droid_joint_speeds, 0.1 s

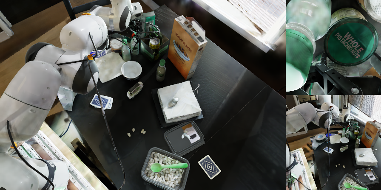R joints 16 74 10 -47 -16 137 13, 806 298 73, 29 7 -95, -27 96 -1, 80. Camera 233 -298 901, 33 29 -90, 66 -75 -1

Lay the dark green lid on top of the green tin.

[0.00, 0.05, 0.00, 0.05, 0.00, 0.00, -0.01, 0.54]
